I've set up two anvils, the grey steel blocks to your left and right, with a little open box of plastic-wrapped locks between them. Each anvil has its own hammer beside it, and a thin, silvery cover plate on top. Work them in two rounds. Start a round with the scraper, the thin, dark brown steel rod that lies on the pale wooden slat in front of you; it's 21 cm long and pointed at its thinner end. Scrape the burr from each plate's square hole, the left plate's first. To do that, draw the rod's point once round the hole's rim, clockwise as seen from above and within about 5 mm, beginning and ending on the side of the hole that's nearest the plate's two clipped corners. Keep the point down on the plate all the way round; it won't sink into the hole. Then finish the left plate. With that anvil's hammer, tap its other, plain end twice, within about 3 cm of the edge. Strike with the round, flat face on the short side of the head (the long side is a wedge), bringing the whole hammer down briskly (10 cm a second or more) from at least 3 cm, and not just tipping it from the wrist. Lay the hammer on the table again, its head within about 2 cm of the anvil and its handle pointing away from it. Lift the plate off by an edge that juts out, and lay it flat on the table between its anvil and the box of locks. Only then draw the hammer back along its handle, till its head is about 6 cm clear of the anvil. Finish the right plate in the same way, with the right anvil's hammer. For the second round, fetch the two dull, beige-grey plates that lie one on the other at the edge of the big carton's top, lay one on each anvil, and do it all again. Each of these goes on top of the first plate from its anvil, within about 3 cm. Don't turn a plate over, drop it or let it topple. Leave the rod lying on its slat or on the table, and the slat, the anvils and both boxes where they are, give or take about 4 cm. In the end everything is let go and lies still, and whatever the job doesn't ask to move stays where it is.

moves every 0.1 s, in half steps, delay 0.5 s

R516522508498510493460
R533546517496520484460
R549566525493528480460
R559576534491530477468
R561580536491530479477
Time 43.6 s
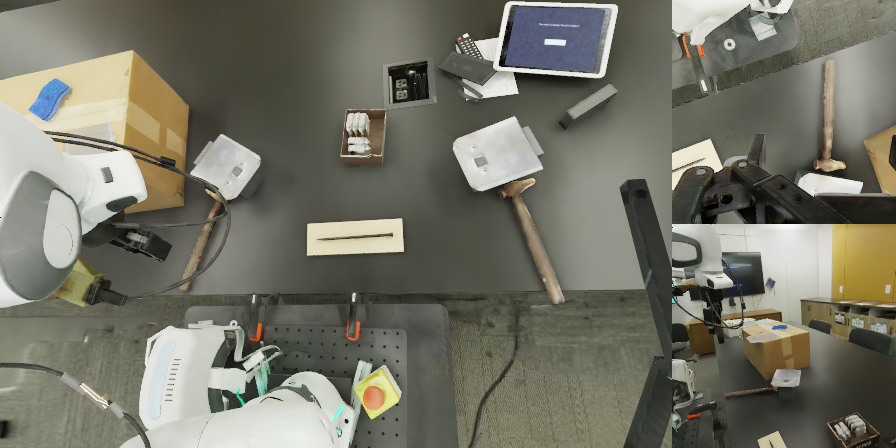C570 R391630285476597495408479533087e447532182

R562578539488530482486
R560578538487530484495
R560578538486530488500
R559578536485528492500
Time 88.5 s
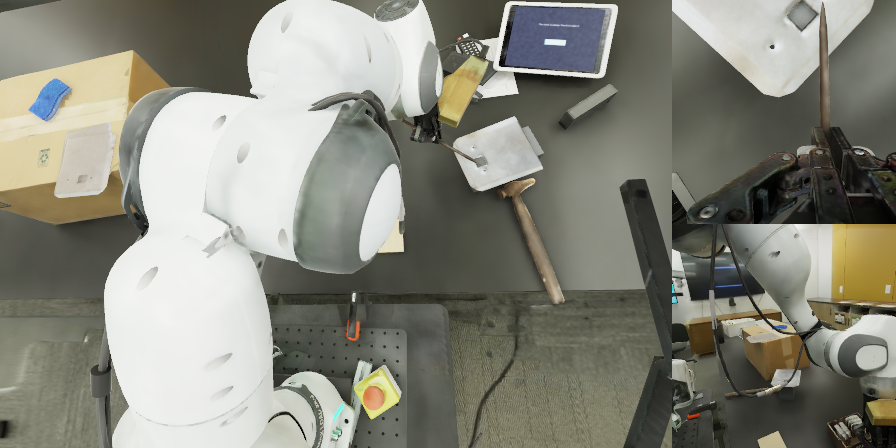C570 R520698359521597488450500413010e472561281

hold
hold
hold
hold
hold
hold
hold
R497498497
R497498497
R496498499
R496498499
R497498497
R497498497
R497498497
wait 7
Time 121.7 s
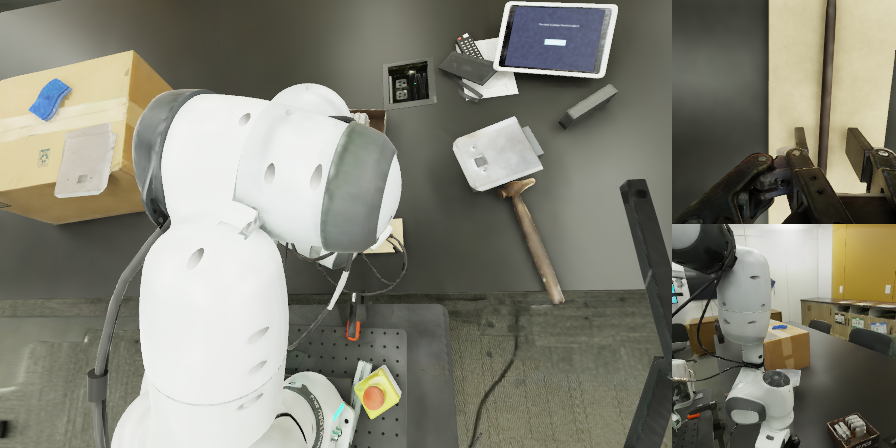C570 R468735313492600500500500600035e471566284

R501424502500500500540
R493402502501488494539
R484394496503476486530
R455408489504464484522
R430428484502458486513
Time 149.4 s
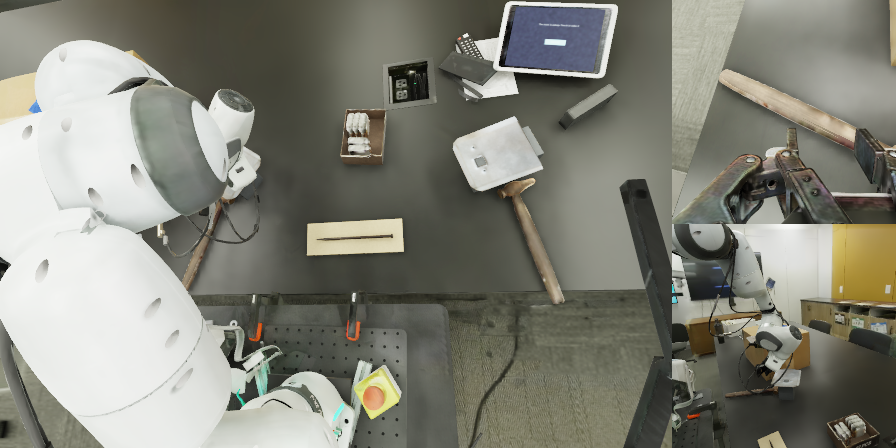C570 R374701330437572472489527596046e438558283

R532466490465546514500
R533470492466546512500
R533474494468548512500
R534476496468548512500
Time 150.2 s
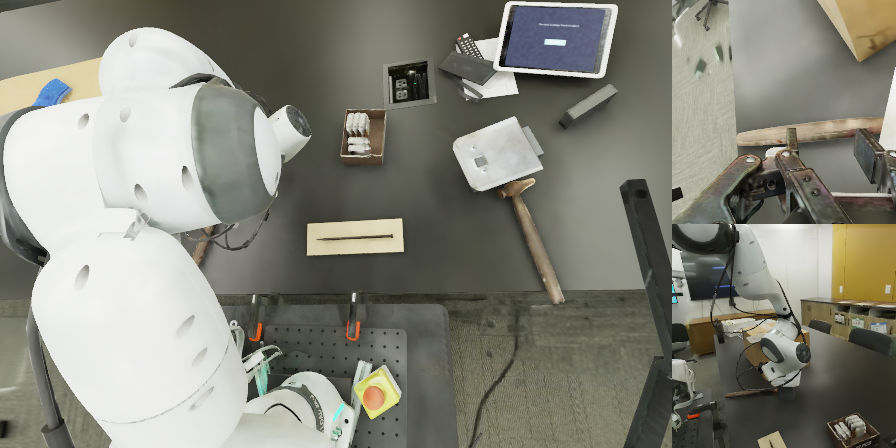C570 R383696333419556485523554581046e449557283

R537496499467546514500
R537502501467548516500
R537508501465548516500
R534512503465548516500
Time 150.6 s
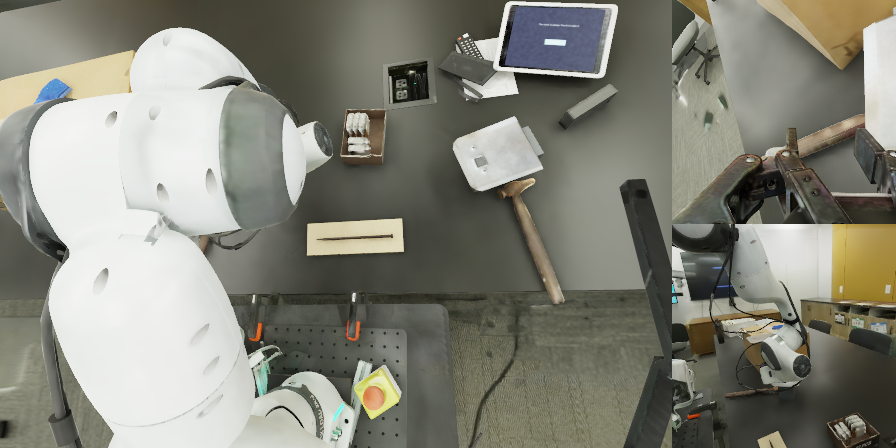C570 R388695335413549497536568565046e454557282

R534516503467548516500
R532516504467548516500
R532518504467548516500
R530520505468548519500
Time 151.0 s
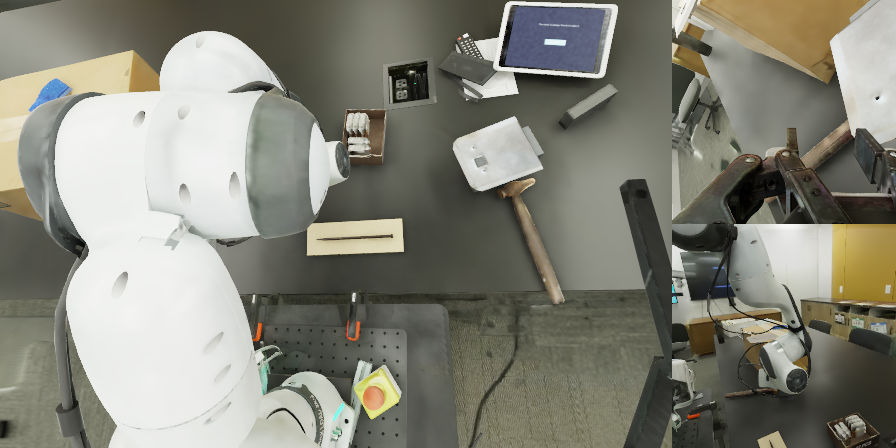C570 R394695338410542512543580542046e460558282

R527520507468548519500
R518514501478534515500
R515514500478532513500
R512512501480530513500
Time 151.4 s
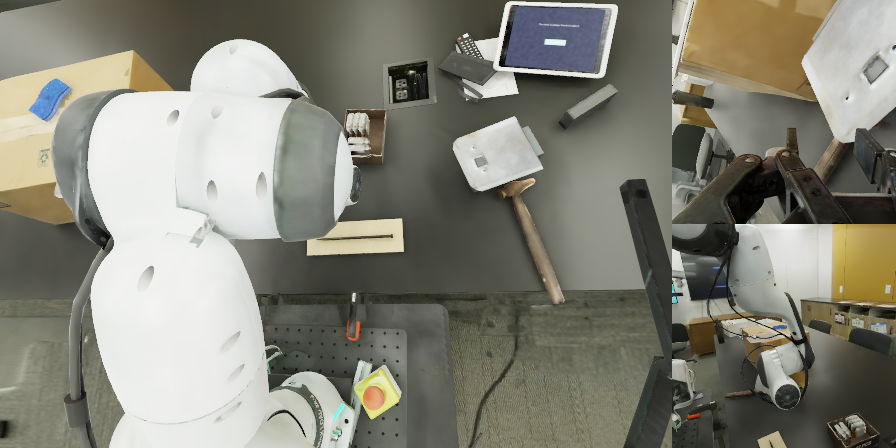C570 R399698340412538527544588519046e463561283

R510512501481530512500
R508510494485522509500
R508510494485522509500
R509510496485524511500
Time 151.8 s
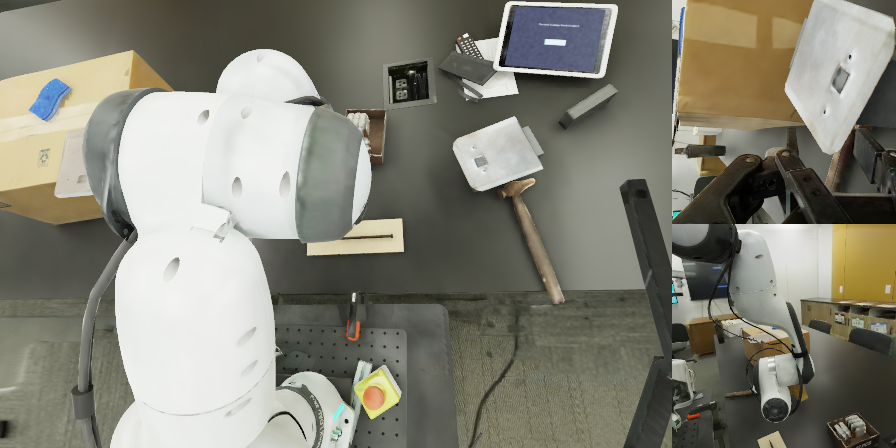C570 R402700343415536538540592503046e466563284

R509510498483526510500
R509512496485526511500
R508510492488518507500
R505506487490512506500
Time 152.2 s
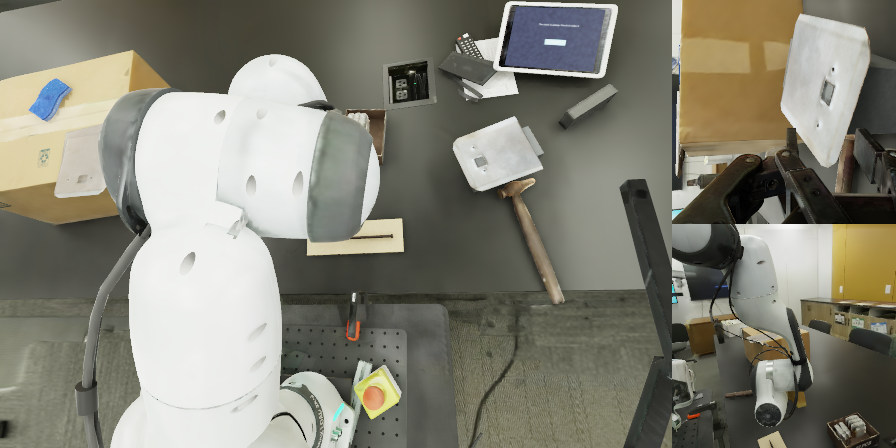C570 R404702345418535545535593493046e467565285

R504504484493508502500
R503500486495506503500
R502500486496506501500
R502500484496506501500
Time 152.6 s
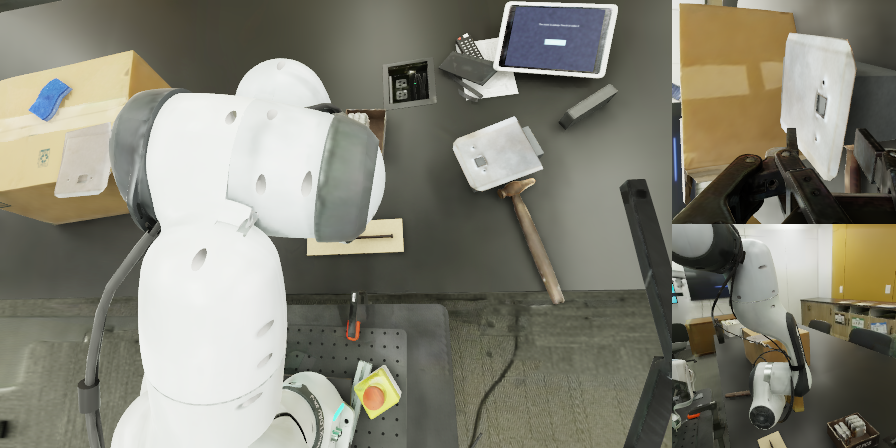C570 R405703347421534551530594484046e468566285

R502500486
R501498488
R501496494
R502496499
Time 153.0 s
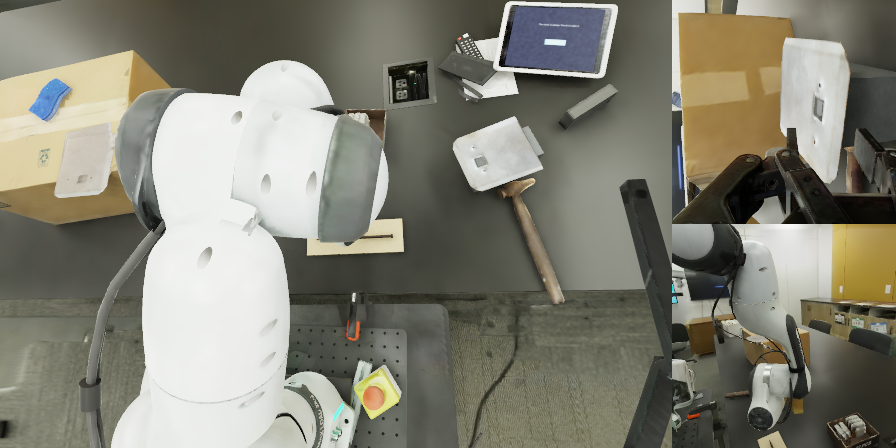C570 R405703347422534553529594482046e469566285

R502494500
R502494500
R500496500
hold
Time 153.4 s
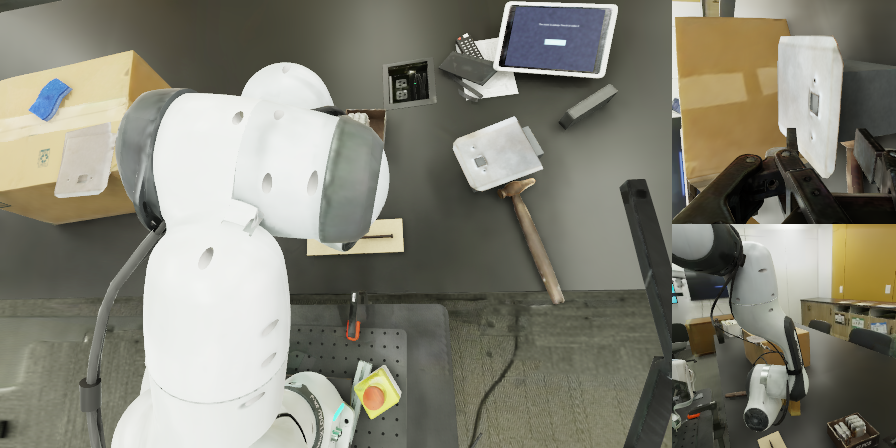C570 R405704345423534553527594480046e469566285

hold
hold
hold
hold
hold
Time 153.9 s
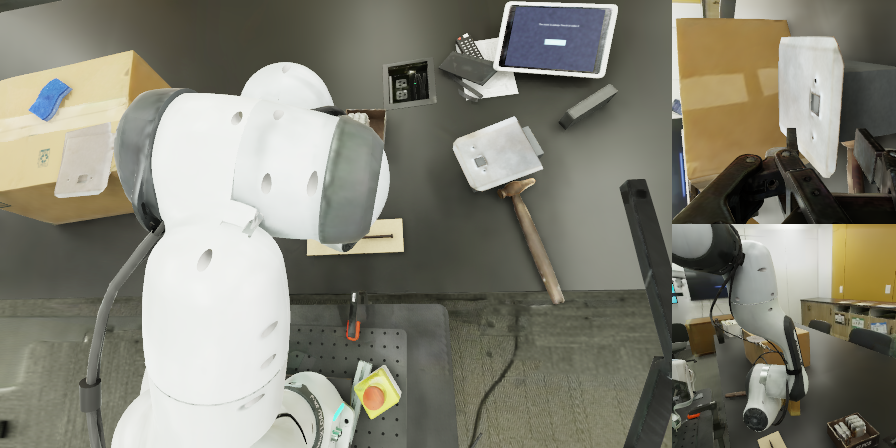C570 R405703345423534553528594480046e469566285

hold
R492512506506500510492
R483524510513500520492
R478540515518500527494
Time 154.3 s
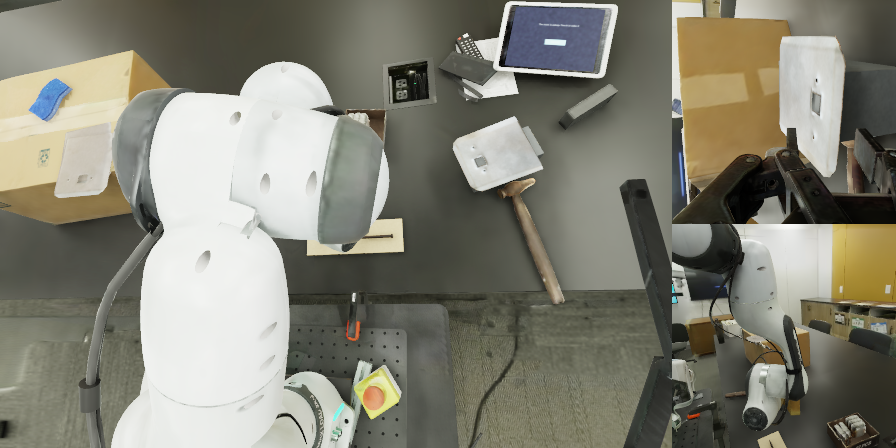C570 R405703345423534553528594480046e469566285

R479560517521500532500
R476568523521498532500
R473570526521498532500
R470558527516498525500
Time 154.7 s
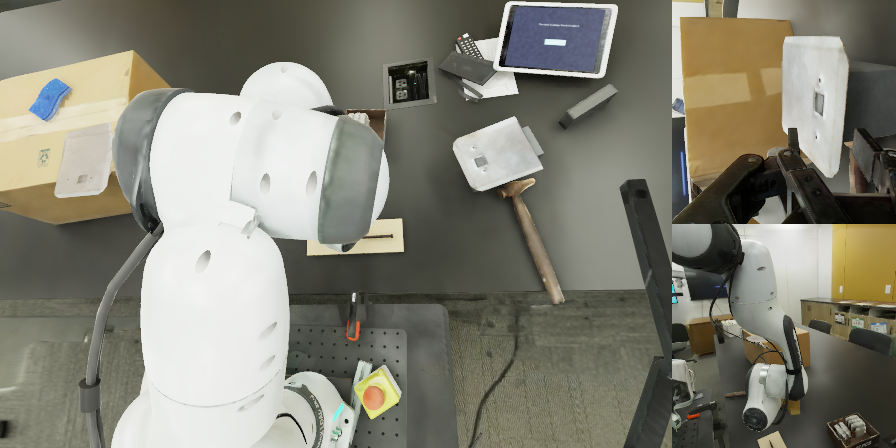C570 R403702346421529555524596484038e470570286

R468546527512498518500
R469534525507496512500
R470522521506496508500
R473518518505494505500
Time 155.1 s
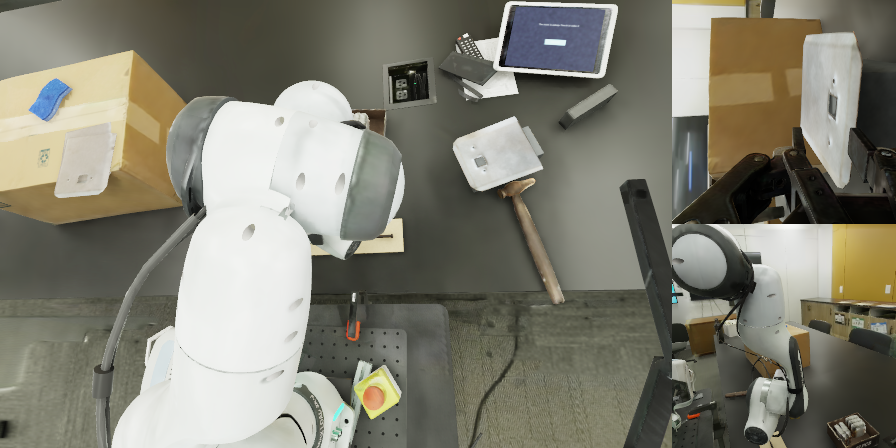C570 R399707348419511558509599493038e473581290

R476518512503494505500
R480520507503494505500
R481520503501494504500
R485522500501494504500
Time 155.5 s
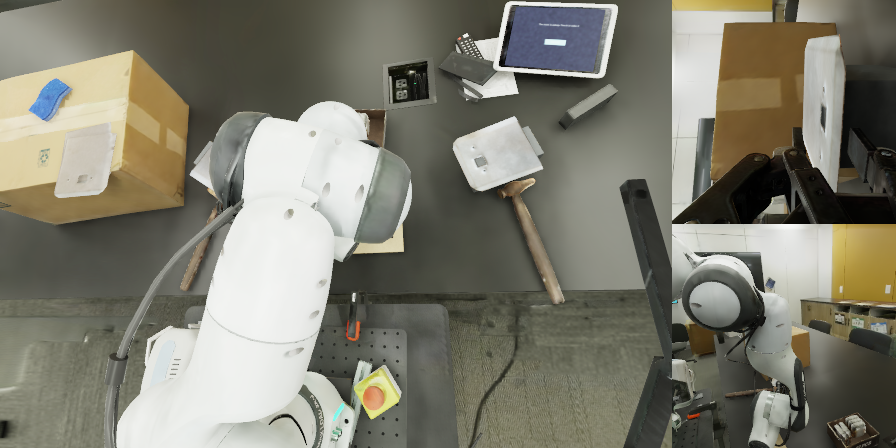C570 R396709352419505559504600497038e474591292

R488520499501494502500
R490520498501494502463
R490520498501494502463
R489520495500494502465
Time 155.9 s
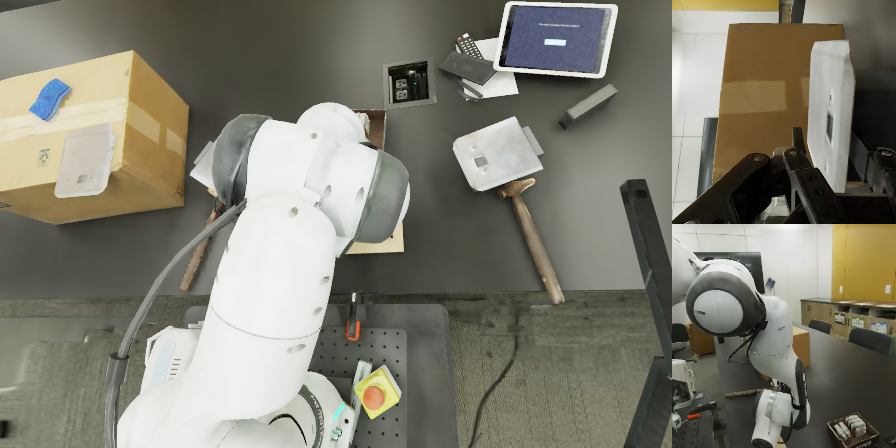C570 R394709353419503559503600498038e474592293

R491518496500496502475
R494514499500496502484
R498506500500498502493
R500504500498498500495
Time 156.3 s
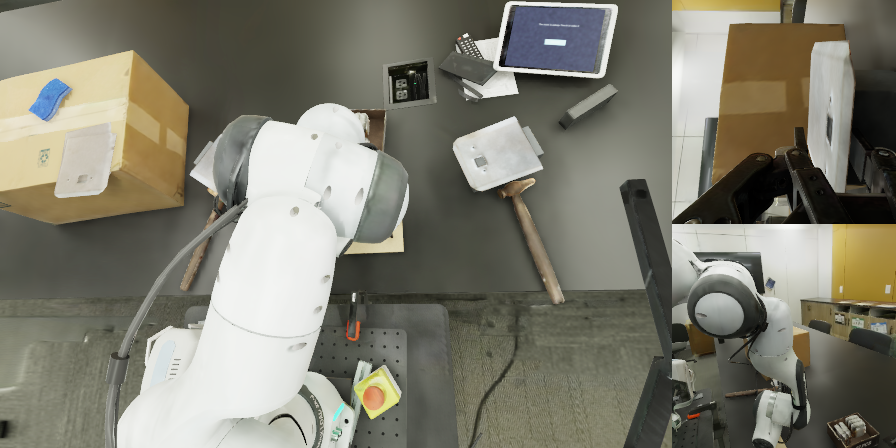C570 R393710354419503558502600499021e474594293

R502502499498500500495
R502502499498500500495
hold
hold
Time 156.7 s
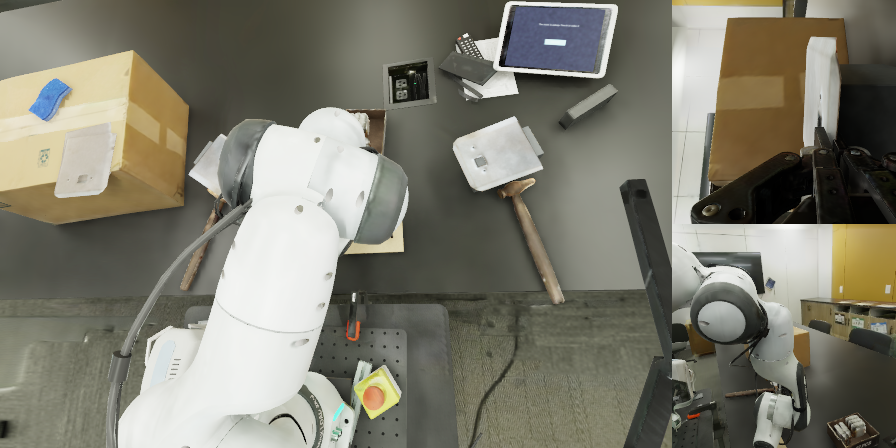C570 R392712353418501557501600500006e474596293

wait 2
R506474500
R510446501
R535442507497500497495
R559438511497502495495
R581446513497504495495
R592454511497504495495
R597462508497504495495
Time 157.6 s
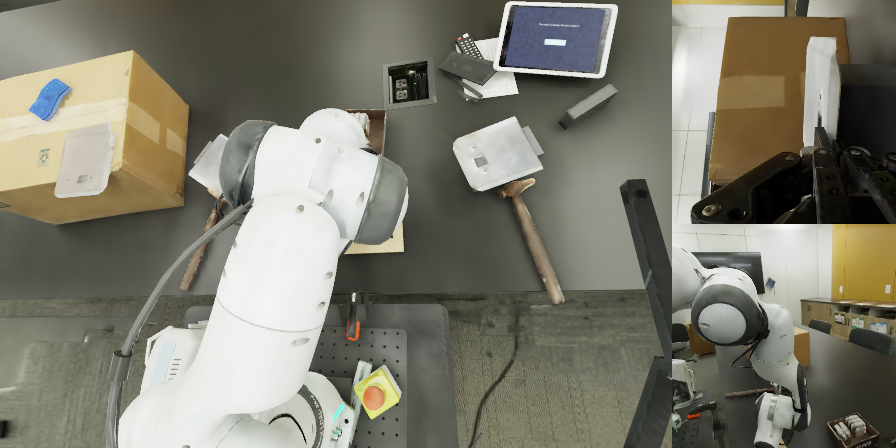C570 R393711354418501557501600499006e474594293

R595466508497506497495
R593468509497506497495
R588466510497506497495
R586466510
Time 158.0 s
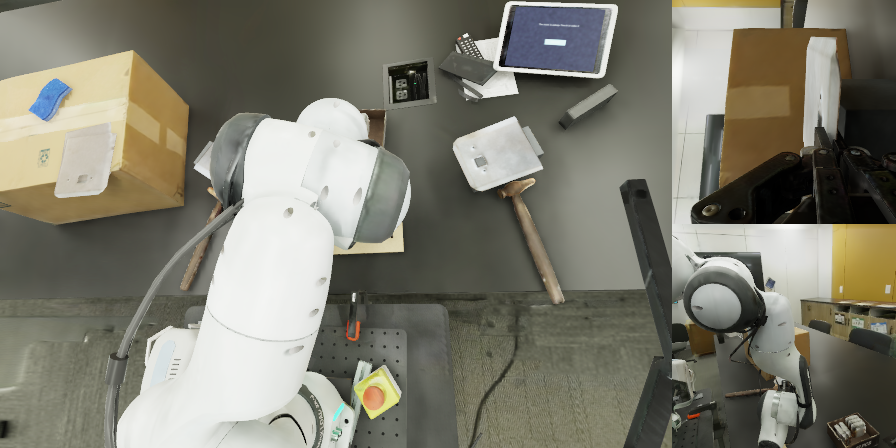C570 R404707357418504558503600498006e476589291

R587466514499504498495
R589468516499504498495
R590470519499504498495
R573494521494504490495
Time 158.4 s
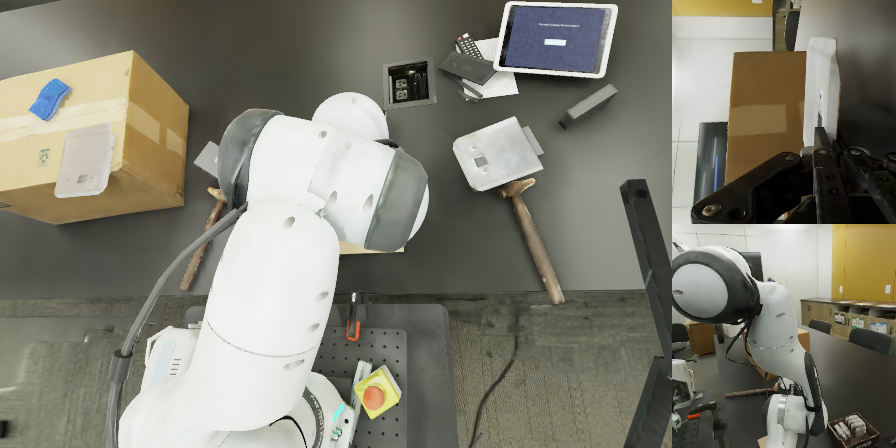C570 R418706359420508560506600495006e480585289

R556518523489504485495
R524544521485502478495
R499554518481500477495
R486546515485500480495
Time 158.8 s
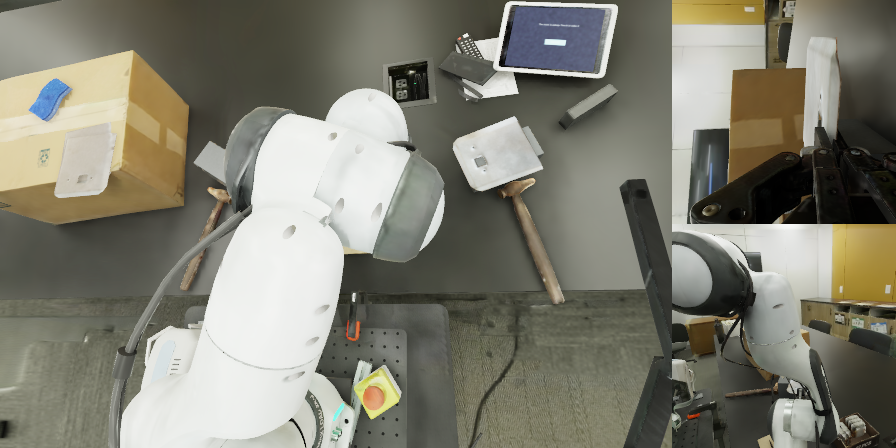C570 R432704362422511561508599493006e482583287

R481542516488500482495
R485538517489502485495
R494536517491504487495
R498526514494506492495
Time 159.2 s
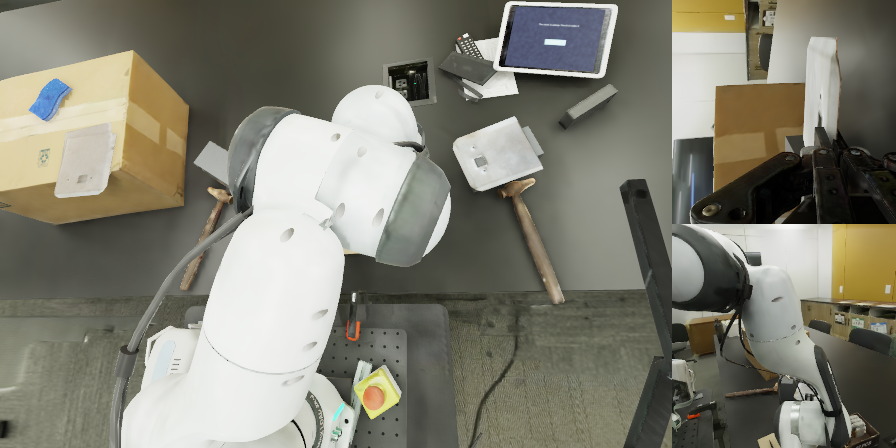C570 R437711364424523560518597485006e481582287

R501524513494506492495
R501524511496506493495
R501524513496506493495
R499522512495506495495
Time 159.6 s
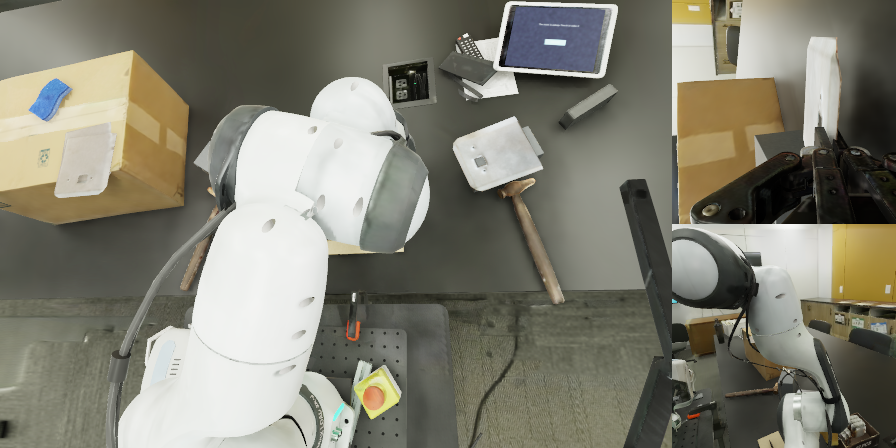C570 R434716365425533557526595480006e477582289

R497522512495506495495
R497522512495504495495
R499520512495504495495
R499514510497506495495
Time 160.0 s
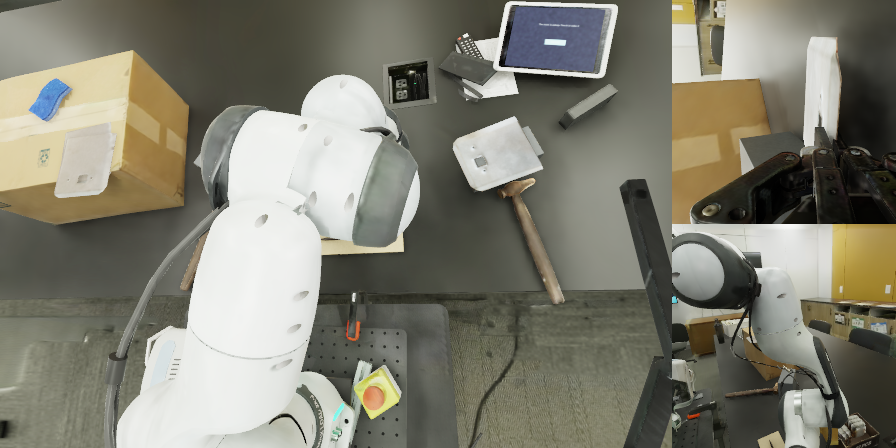C570 R434719365426536557529593478006e475583290

R501508511499506498495
R502506509
R502504507
R502504507
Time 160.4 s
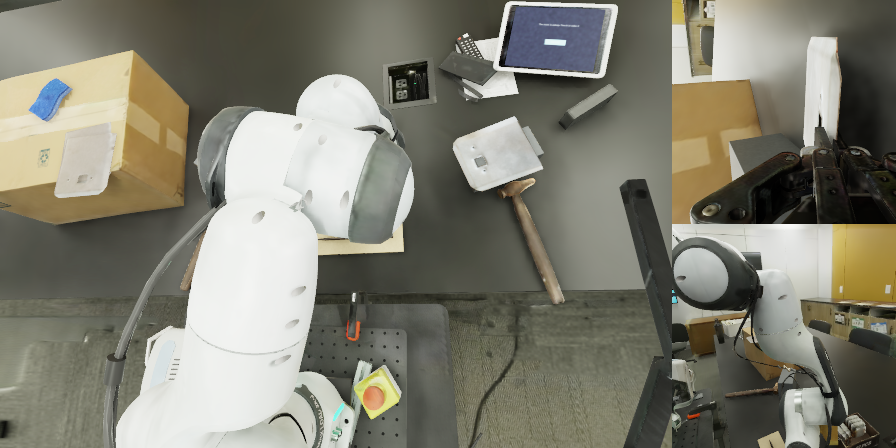C570 R433722366427539556531592476006e474583291

R500502506
R499502504
R497500503
hold
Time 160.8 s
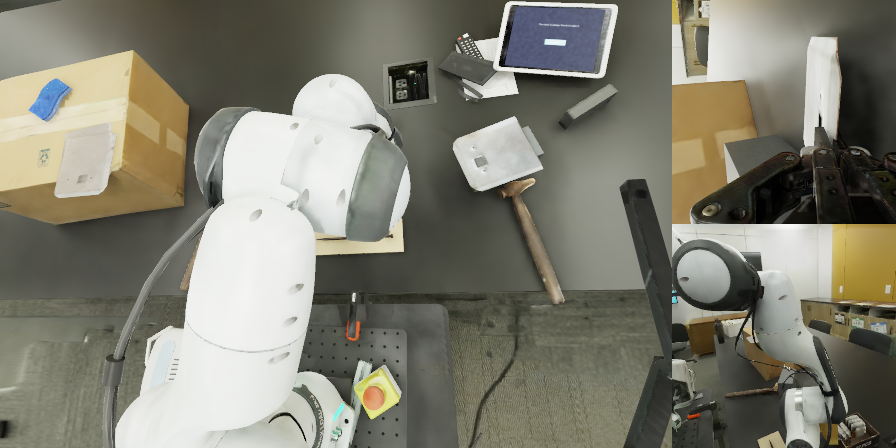C570 R433722366428541556532591475006e473584291

hold
hold
hold
R504498499
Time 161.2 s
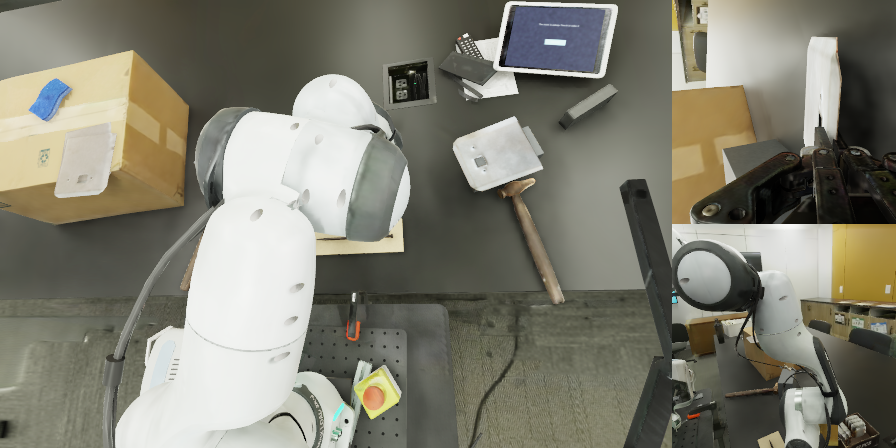C570 R433723367429541557531591474006e473584291

hold
hold
hold
hold
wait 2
